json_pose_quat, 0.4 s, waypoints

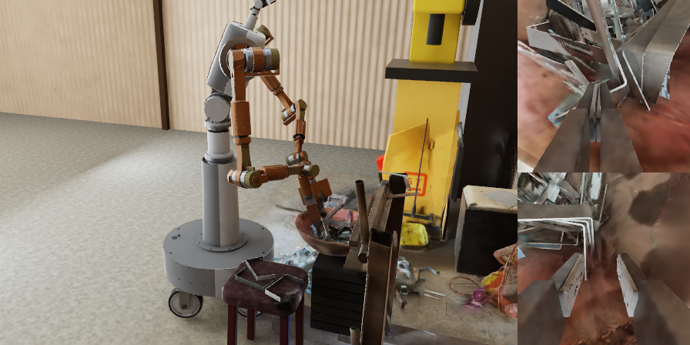R 445 -271 541, 28 -4 -96, 1 -100 4, 24. L 492 -76 523, 31 -34 -89, -76 -65 -2, 0. Base. Head 0 60. Camera 185 -2071 1456, 0 94 -34, 100 -1 0
{"right": {"position": [0.445, -0.271, 0.541], "rotation": [0.020, 0.989, 0.007, 0.143], "gripper": 0.024}, "left": {"position": [0.492, -0.076, 0.523], "rotation": [0.091, 0.882, -0.409, 0.216], "gripper": 0.000}, "base": [0.000, 0.000, 0.000], "head": [0.000, 1.047]}

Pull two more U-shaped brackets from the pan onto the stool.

{"right": {"position": [0.457, -0.258, 0.534], "rotation": [0.016, 0.989, 0.010, 0.150], "gripper": 0.025}, "head": [0.000, 1.045]}
